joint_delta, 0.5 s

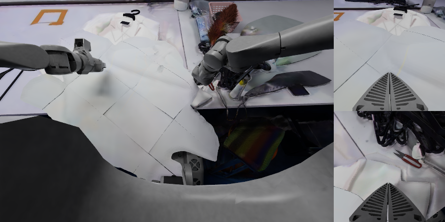R joints 16 -46 -122 -115 156 32 -49, 415 -141 65, 42 1 -91, -57 -78 -27, 0. L joints -43 74 155 -111 -105 -4 28, 477 379 136, 71 2 -70, 2 -100 0, 0. Base. Head 0 60. Camera -110 26 653, 50 1 -87, 0 -100 -1

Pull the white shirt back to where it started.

R519501477479509518506500 L501498499501498502498500 E500499
